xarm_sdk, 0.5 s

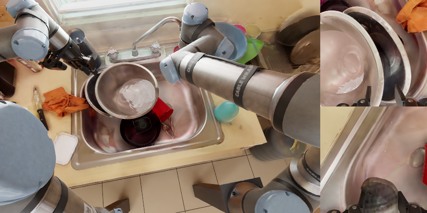R 581 -198 185, 0 -1 -100, -55 83 0, 48. L 604 202 244, -15 -29 -94, 41 85 -33, 37. Camera 146 -5 895, 36 -7 -93, -18 -98 0
right.set_servo_cartesian([580.5, -197.7, 185.3, -179.8, -0.4, -146.5])
right.set_gripper_position(463)
left.set_servo_cartesian([603.9, 201.9, 244.5, -160.8, -0.2, 153.9])
left.set_gripper_position(357)

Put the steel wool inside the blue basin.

right.set_servo_cartesian([638.6, -340.5, 258.7, -180.0, 0.0, -124.3])
right.set_gripper_position(69)
left.set_servo_cartesian([603.1, 200.4, 241.9, -160.7, -0.5, 153.9])
left.set_gripper_position(354)
